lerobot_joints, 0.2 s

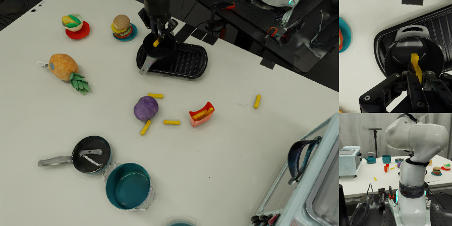R joints -27 19 15 -128 -9 148 -21, 540 -106 113, 1 -1 -100, -28 96 -1, 10. Camera 890 335 665, -30 -34 -89, -74 68 -1
{"j1.pos": -26.8, "j2.pos": 19.4, "j3.pos": 15.3, "j4.pos": -127.9, "j5.pos": -9.3, "j6.pos": 147.8, "j7.pos": -20.8, "grip.pos": 12}

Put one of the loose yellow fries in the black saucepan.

{"j1.pos": -25.8, "j2.pos": 23.7, "j3.pos": 14.2, "j4.pos": -125.9, "j5.pos": -10.8, "j6.pos": 149.3, "j7.pos": -18.8, "grip.pos": 0}
